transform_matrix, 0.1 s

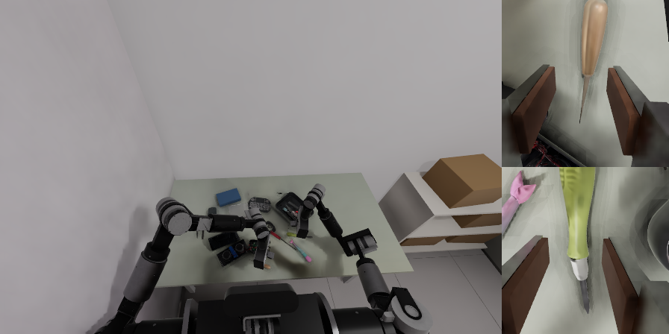R 454 -264 59, 0 0 -100, 97 -24 0, 29. L 317 -53 68, -2 -4 -100, -95 32 0, 30. Camera -40 27 1152, 67 -4 -74, -5 -100 0
right matrix: 0.238 0.971 0.004 0.454 0.971 -0.238 -0.003 -0.264 -0.002 0.005 -1.000 0.059; gripper: 0.029
left matrix: -0.322 -0.947 -0.018 0.317 -0.946 0.323 -0.042 -0.053 0.046 0.003 -0.999 0.068; gripper: 0.030

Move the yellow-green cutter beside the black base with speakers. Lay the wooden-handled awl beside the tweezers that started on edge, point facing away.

right matrix: 0.237 0.971 0.002 0.454 0.971 -0.237 -0.003 -0.264 -0.002 0.003 -1.000 0.059; gripper: 0.028
left matrix: -0.399 -0.916 -0.031 0.306 -0.914 0.400 -0.066 -0.069 0.073 0.002 -0.997 0.057; gripper: 0.031
